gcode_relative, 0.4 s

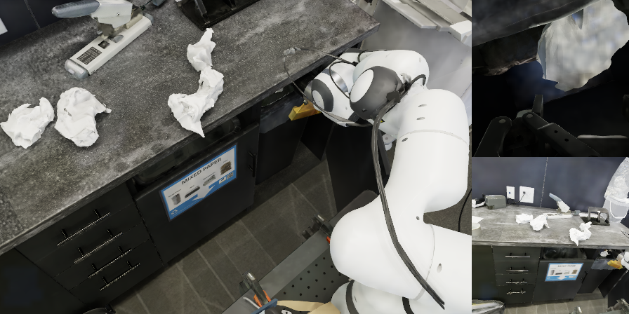R 718 -405 -125, 97 -4 -24, 12 93 34, 84. Camera 6 334 942, 42 -32 -85, -61 -79 0

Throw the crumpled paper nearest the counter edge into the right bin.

G91 G1 X-0.4 Y0.1 Z-0.2 A0.2 B-0.1 C-0.1 S88.0
